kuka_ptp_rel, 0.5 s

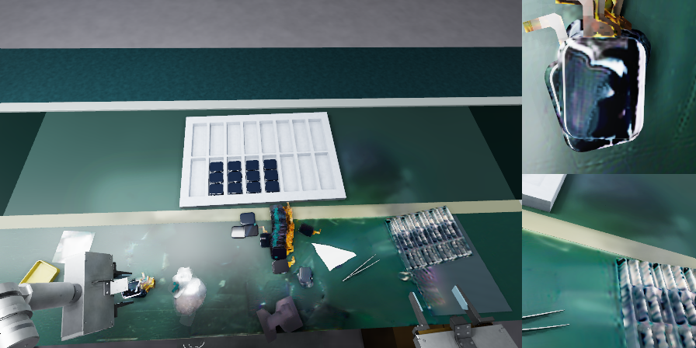R joints 59 -85 72 118 -46 -25 -152, 315 -406 189, 93 1 -36, 12 -96 27, 82. L joints -104 -77 129 -115 -26 107 28, 353 311 84, 4 -18 -98, -97 -24 0, 58. Camera 342 -12 770, 43 -4 -90, -3 -100 3

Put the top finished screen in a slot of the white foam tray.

L: PTP_REL {A1 0.35, A2 -0.42, A3 0.44, A4 1.60, A5 0.81, A6 -1.51, A7 0.63}
L: GRIP(52.2)
